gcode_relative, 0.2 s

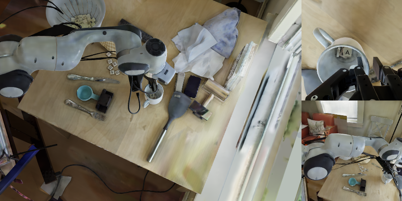R 766 -181 88, -3 -1 -100, 16 99 -1, 24. Camera 572 -611 1395, 12 26 -96, 92 -39 1

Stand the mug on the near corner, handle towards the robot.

G91 G1 X0.3 Y-0.2 Z0.2 A-0.2 B-0.2 C0.1 S0.1
